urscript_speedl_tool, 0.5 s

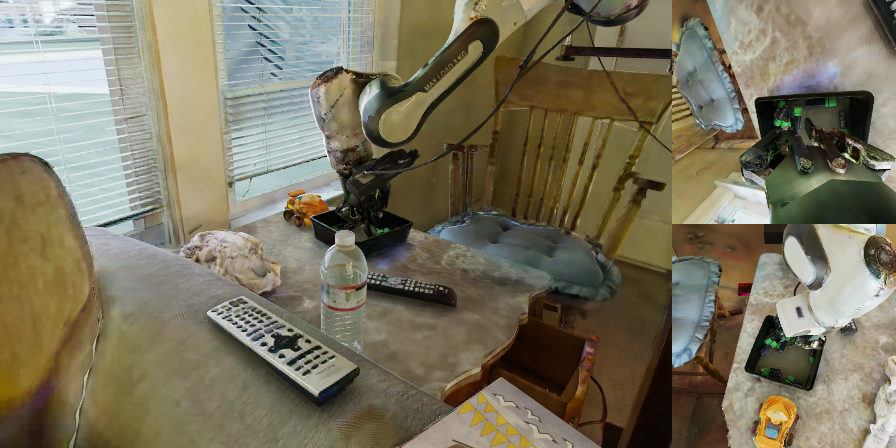R 87 405 924, 31 93 19, -79 36 -49, 24. Camera 449, 1 40 92, 100 -2 0

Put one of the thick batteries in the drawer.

speedl(in_tool([-0.001, 0.001, 0.026, 0.00, 0.00, 0.00]), a=5)
rq_move(186)
